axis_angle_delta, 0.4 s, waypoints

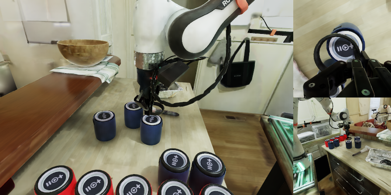R 570 189 144, 0 -8 -100, 11 99 -8, 6. Camera 372 624 440, 38 -80 -45, -89 -45 4

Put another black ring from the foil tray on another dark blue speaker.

position: -0.1 1.0 -1.1; rotation: 0.02 -0.13 0.99 5.0; gripper: 0.0
